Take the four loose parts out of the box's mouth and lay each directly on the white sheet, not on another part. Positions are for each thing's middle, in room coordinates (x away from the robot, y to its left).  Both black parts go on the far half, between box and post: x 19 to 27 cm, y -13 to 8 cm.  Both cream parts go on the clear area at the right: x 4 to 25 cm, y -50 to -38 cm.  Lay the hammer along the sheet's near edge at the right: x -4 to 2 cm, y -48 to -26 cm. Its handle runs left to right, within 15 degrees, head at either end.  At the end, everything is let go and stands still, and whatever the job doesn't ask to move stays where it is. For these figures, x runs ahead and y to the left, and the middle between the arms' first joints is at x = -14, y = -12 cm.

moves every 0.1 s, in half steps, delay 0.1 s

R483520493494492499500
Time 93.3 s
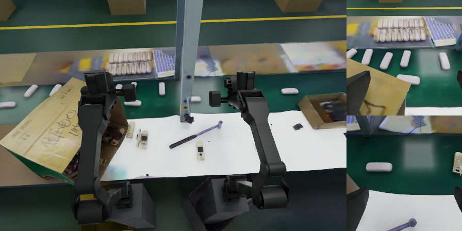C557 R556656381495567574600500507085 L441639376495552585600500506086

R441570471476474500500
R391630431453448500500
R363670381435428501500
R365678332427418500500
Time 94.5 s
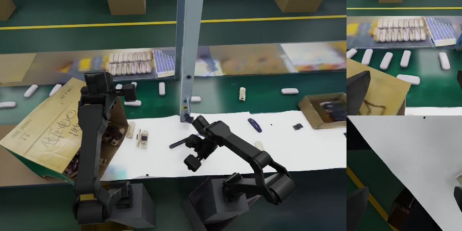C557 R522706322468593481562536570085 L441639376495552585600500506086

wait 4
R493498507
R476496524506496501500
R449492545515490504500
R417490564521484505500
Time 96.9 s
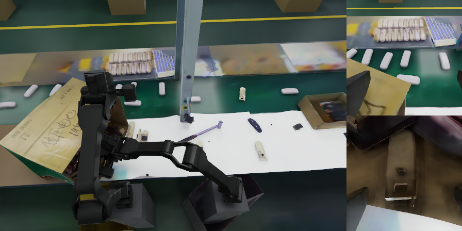C557 R416713329435575509514500599085 L441639376495552585600500506086

hold
R502504500
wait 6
R480506499501502504500
R444518493502502510500
R436524490502502510500
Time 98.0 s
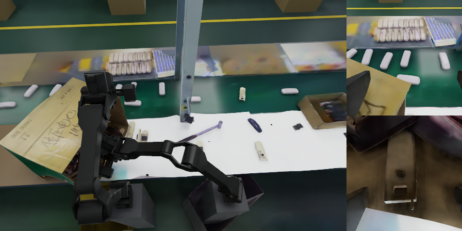C557 R411715329433573511516500599085 L441639376495552585600500506086

R462514492501502506500
R489502498
hold
hold
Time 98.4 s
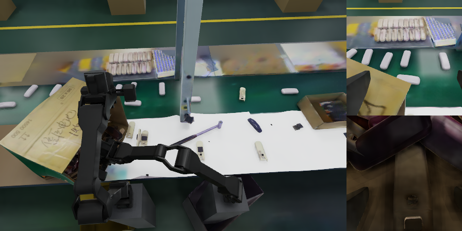C557 R407717328431572511517500599085 L441639376495552585600500506086

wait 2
R500502500500500500495
R500500502500500500495
R502502500500500500490
R500500500500500500490
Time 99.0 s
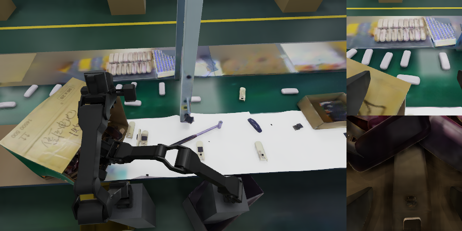C557 R407717328431572511517500599078 L441639376495552585600500506086

R500500500500498500495
R500498502500500500490
R500498500500500500490
R500500498500500500490
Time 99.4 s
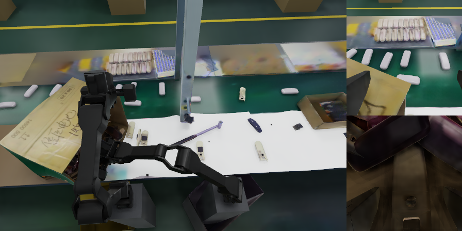C557 R407717328431572511517500599049 L441639376495552585600500506086

R500500500500500500490
R500500500500500500490
R500500500500500500490
R500500500500500500490
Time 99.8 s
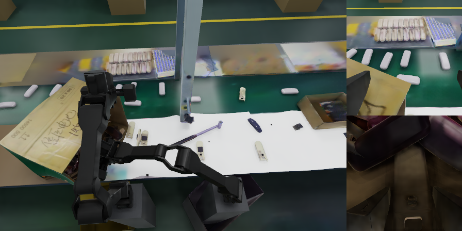C557 R407717328431572511517500599042 L441639376495552585600500506086

R500500500500500500490
R500500500500500500490
R500500500500500500495
R500500500500500500490
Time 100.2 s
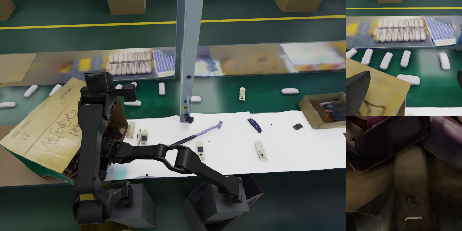C557 R407717328431572511517500599033 L441639376495552585600500506086

R500500500500500500490
R500500500500500500495
R500500500500500500495
R500498500500500500495
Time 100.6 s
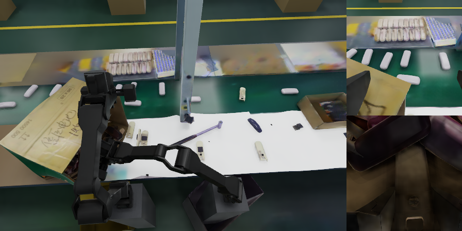C557 R407717328431572511517500599032 L441639376495552585600500506086

R512500498500500500505
R534496494
R543496493
R523496494
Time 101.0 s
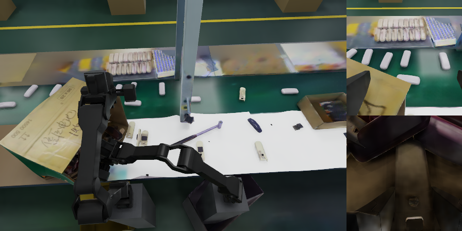C557 R411717328431572511517500599032 L441639376495552585600500506086

R506498499
hold
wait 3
R505496505500502500500
R523486516498506498500
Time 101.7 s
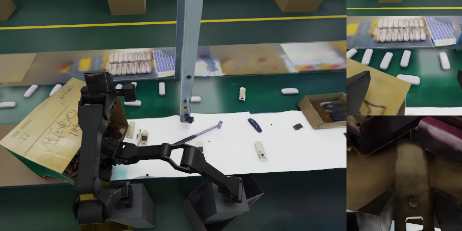C557 R413716327431572512517500599032 L441639376495552585600500506086

R548474535493514497500
R575464550491522493500
R601458558489528494500
R626456560487532492500
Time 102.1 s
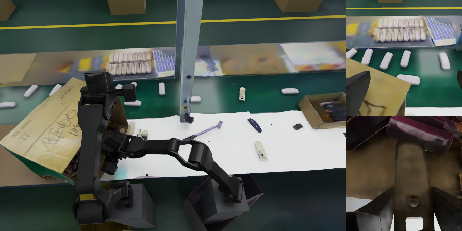C557 R423710335435574516527504596032 L441639376495552585600500506086

R646456559485538492500
R662462550483542493500
R675468538483542493500
R682480523481544493500
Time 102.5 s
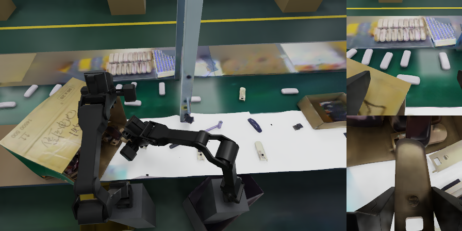C557 R457699347445580525555512582032 L441639376495552585600500506086

R682492508481546493500
R675506493483546495500
R665516481483544495500
R649524471485540494500
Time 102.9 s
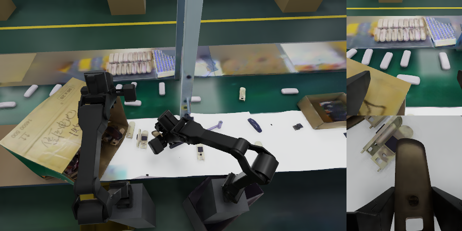C557 R488697348456584531576517562032 L441639376495552585600500506086

R630530466485536496500
R608532468488534498500
R584530470489528498500
R561524474494520499500
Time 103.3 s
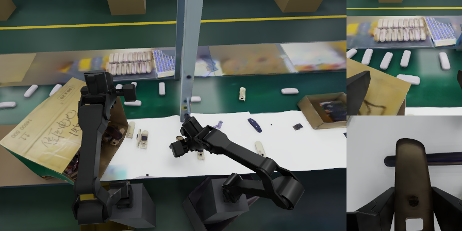C557 R513702341466588533590520540032 L441639376495552585600500506086

R536514486496512499500
R513506494
hold
hold
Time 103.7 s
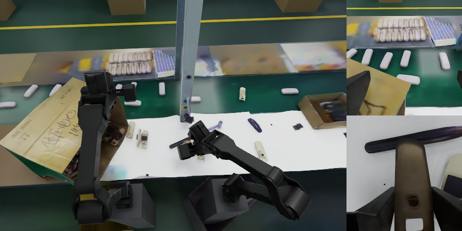C557 R519704339469589533592520533032 L441639376495552585600500506086

hold
hold
R515502518506506499500
R558500557521526492500
R617496594536552482500
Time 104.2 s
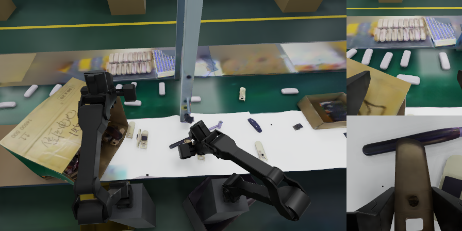C557 R524704343473588539595517527032 L441639376495552585600500506086

R667488604544570470500
R690482584541576467500
R674482548532568470500
R619486519519546479500
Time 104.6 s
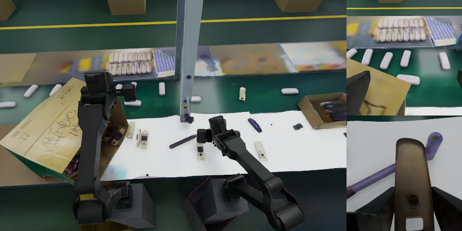C557 R558701360516574566598495481032 L441639376495552585600500506086

R551494504508520489500
R512500500
hold
hold
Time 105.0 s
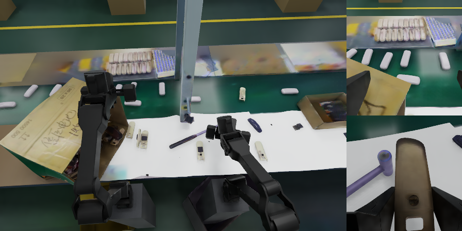C557 R564700361525570566596491473032 L441639376495552585600500506086

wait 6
R503504506498500502500
R509516519496498503500
R520530537494498503500
R533540553495498507500
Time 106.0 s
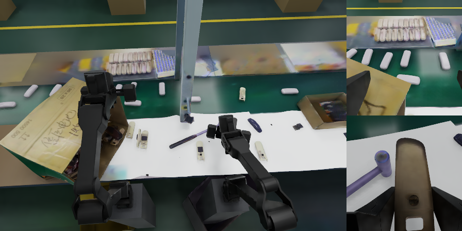C557 R566703364523572565596492474032 L441639376495552585600500506086

R550550557495500507500
R557554553497500507500
R558552543499498506500
R552544530499498506500
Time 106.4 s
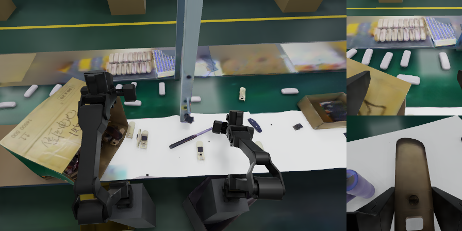C557 R575713373520575563596496474032 L441639376495552585600500506086

R534528519
R511512508
R502502502
hold
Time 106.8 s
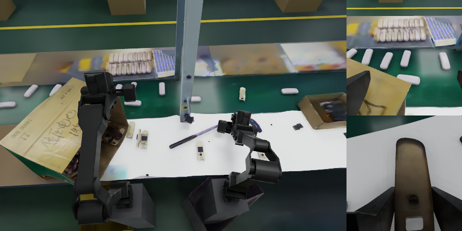C557 R580718376517576563597499475032 L441639376495552585600500506086

hold
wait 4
R500500500500500500525
R500498502500500500525
R500490498500500500516
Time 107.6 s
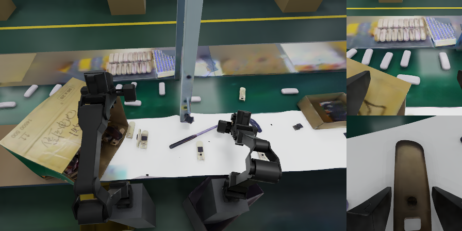C557 R580718376517576563597499475059 L441639376495552585600500506086

R499480496
R499476494
R497476494
R497476494
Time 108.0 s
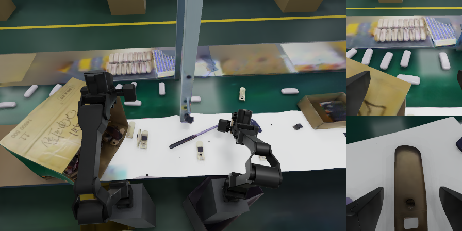C557 R580714376517576563597499475056 L441639376495552585600500506086

R497474494
R499486496
R502494500
hold
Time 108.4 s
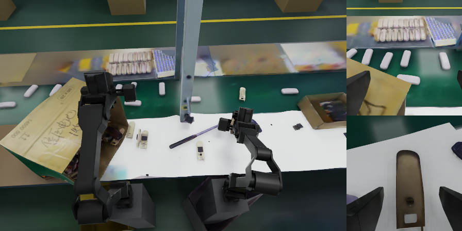C557 R580710375517576563597499475056 L441639376495552585600500506086

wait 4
R498498502500502502500
R495498505497506507500
R489496510494510513500
R486494512489514520500
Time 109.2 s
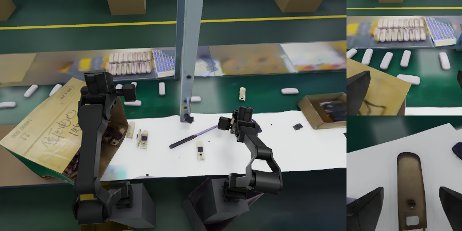C557 R579710376517577562596501472056 L441639376495552585600500506086

R482490515486520525500
R476488516483526529500
R472484517479530530500
R470482513477534530500
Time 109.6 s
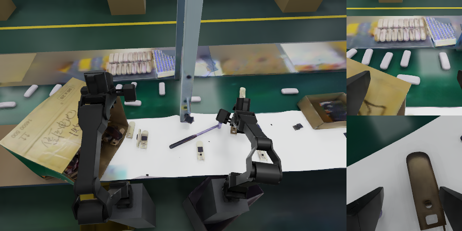C557 R575707379512587549588514454056 L441639376495552585600500506086

R467478509476536528500
R466478506474538525500
R466474502473538523500
R467472497475540518500
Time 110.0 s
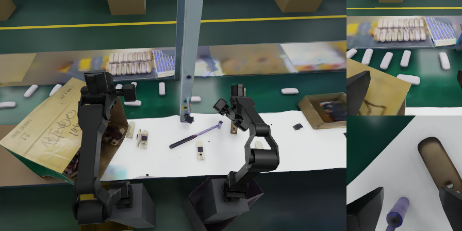C557 R569703381507594532572517433056 L441639376495552585600500506086

R468472493476538514500
R472476490475536510500
R476478492479530508500
R482480491483526505500
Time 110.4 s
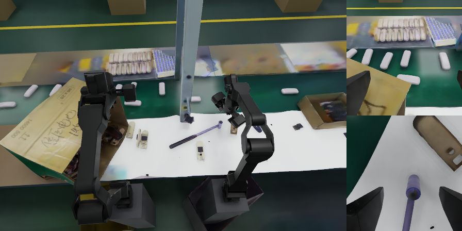C557 R563698379505599514551509415056 L441639376495552585600500506086

R487484492488520504500
R491490495492512501500
R495496497
hold
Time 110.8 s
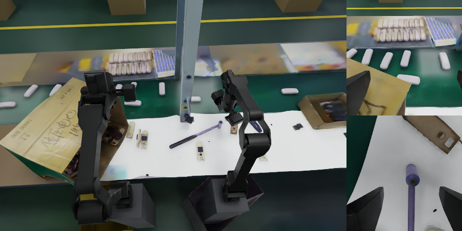C557 R561695378505600505541503409056 L441639376495552585600500506086

hold
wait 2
R468550491488500502500
R416638467468500501500
R402664447461502498500
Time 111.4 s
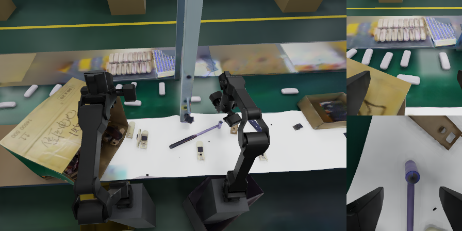C557 R554706376505600496541494409056 L441639376495552585600500506086

R445594462477502498500
R488520490
R502498500
R500498500
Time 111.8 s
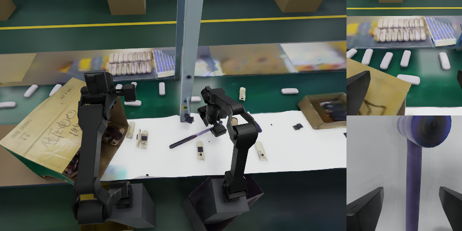C557 R547718371506599486540485409056 L441639376495552585600500506086

hold
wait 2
R500498502502500500460 L500500500500500500478
R500500500500500500460 L500500500500500500478
R502500500500500500460 L500500500500500500490
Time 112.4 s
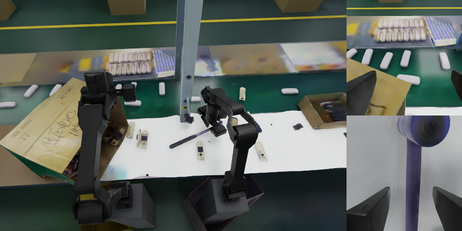C557 R547718371506599487540485409021 L441639376495552585600500506054

R500500500500500500479 L500500500500500500509
R500500500500500500490
R500500500500500500490
R500500500500500500490
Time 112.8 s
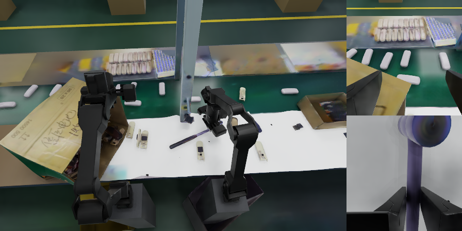C557 R547718371506599486540485410011 L441639376495552585600500506063

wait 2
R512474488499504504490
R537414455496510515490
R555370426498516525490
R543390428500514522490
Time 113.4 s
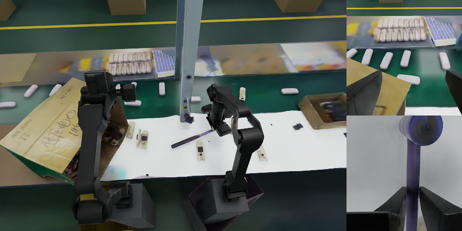C557 R553704363497599485535487407000 L441639376495552585600500506063

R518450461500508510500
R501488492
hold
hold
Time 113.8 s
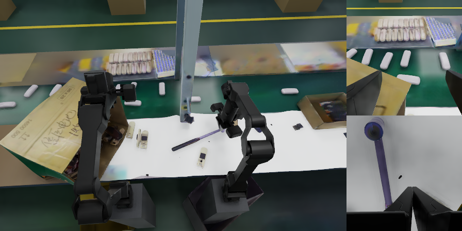C557 R555697359491598485533489406000 L441639376495552585600500506063

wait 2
R495500497502496500540
R490500491502490500540
R490500489502488500540
R490500491504490499526
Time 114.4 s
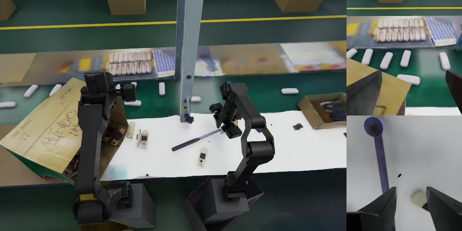C557 R554697357492599485537489408047 L441639376495552585600500506063

R490500491504492499509
R493500493502492500506
R493500493502492500500
R493500493502492498500
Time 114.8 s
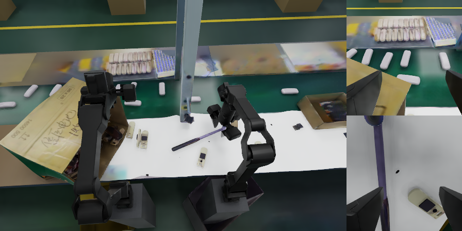C557 R552697356493599487542491410056 L441639376495552585600500506063

R493500493502492498500
R493498493502494500500
R495500493502494500500
R495500495504494499500
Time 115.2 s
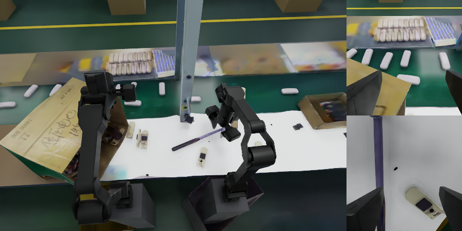C557 R551697355494599488546492411056 L441639376495552585600500506063

R495502495502492500500
R495500493502492500500
R495498493502492500500
R495500493502494500500
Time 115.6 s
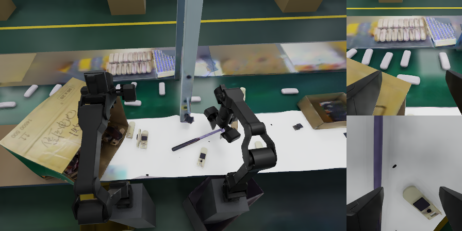C557 R550697353495599489550493414056 L441639376495552585600500506063

R495500497
hold
hold
hold
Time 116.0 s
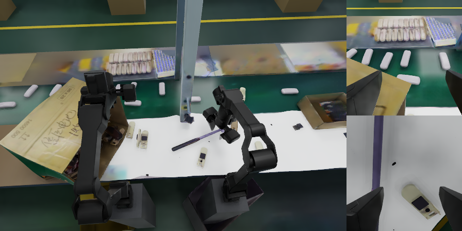C557 R549697353495599489552493415056 L441639376495552585600500506063

hold
R490500487504488497500
R469504460511458494500
R452514429521426492500
R449524413527410491500
R462528419525416492500
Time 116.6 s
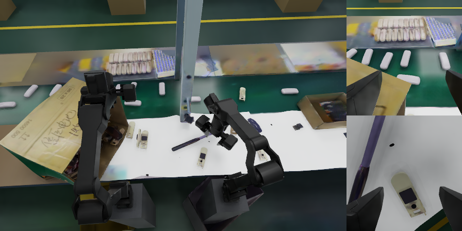C557 R541699341501600502583500444056 L441639376495552585600500506063

R479522445517442493500
R494512477508474497500
R499502496502494500500
hold
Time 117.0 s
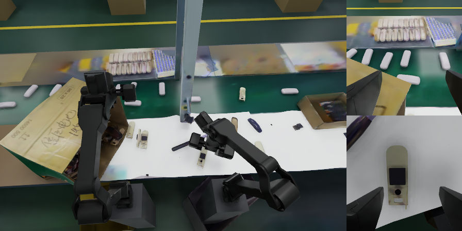C557 R539702334502600510594502467056 L441639376495552585600500506063

hold
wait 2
R494512501
R485540505
R476572502498500498500
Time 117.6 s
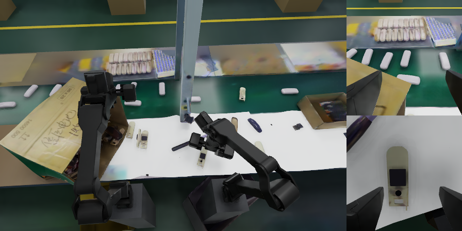C557 R538703335502599510594502467056 L441639376495552585600500506063

R473590498497500496500
R478584491
R487558492
R497524494
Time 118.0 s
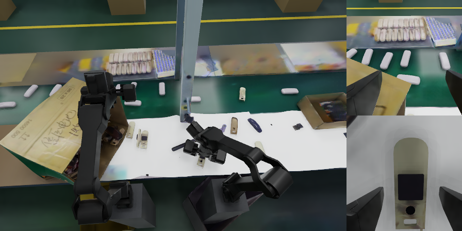C557 R534720334503600509595500468056 L441639376495552585600500506063

R500506498
hold
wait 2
R502500500500498498495
R502500500500498498495
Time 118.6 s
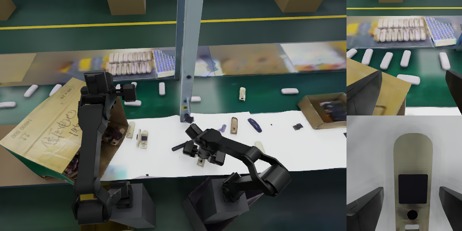C557 R534720333503600509595500468055 L441639376495552585600500506063

R500500500500500500490
R500500500500500500490
R500500498500500500490
R500500500500500500490
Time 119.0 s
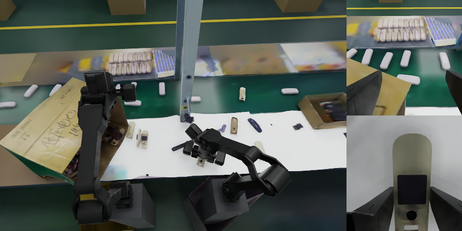C557 R534720333504600509595499468036 L441639376495552585600500506063

R500500500500500500490
R500500500500500500490
R500500500500500500490
R500500500500500500495
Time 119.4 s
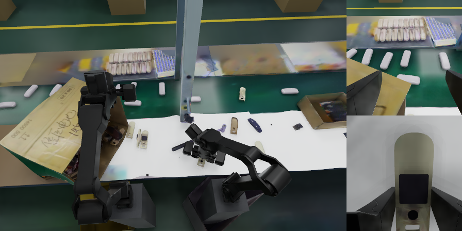C557 R534720333504600509595499468030 L441639376495552585600500506063

R500500500500500500490
R498496502500496500495
R499490506500490500495
R498492511500486500495
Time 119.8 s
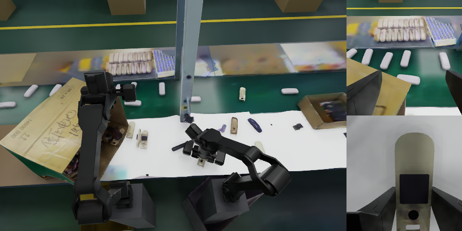C557 R534720334504600509595499469030 L441639376495552585600500506063

R498494512500484500505
R496496513500484500500
R498496511500484500500
R499498506500490500500
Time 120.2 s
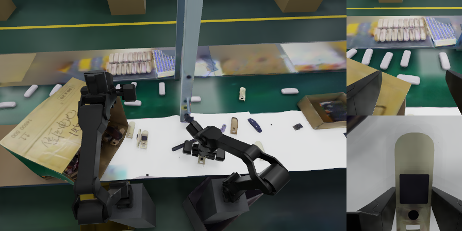C557 R533719336503600509598499481030 L441639376495552585600500506063

R497500507500492500500
R497500509500490500500
R497500509500488500500
R499500508500488500500
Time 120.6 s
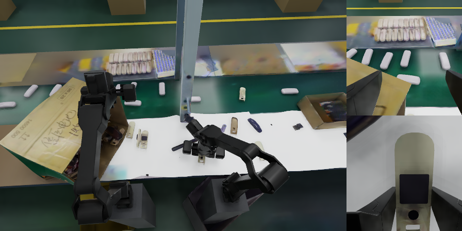C557 R533719338502600509599499488030 L441639376495552585600500506063

R500500510500488500500
R497500509502488500500
R497504507500490500500
R497504507500490500500
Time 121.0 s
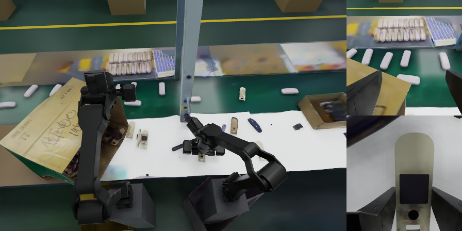C557 R533719339501600510600500495030 L441639376495552585600500506063

R499506506500492500500
R499506506500490500500
R499504504500494500500
hold
